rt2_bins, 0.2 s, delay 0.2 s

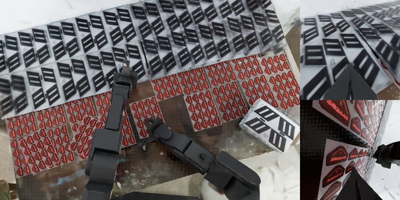R 481 64 11, 57 53 -63, 44 45 78, 0. L 701 171 17, 81 -7 -58, -8 -100 0, 0. Camera 178 34 1373, 28 2 -96, 8 -100 0

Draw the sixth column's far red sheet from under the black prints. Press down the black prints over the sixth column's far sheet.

0 110 116 128 127 129 128 255 131 128 134 128 126 128 255
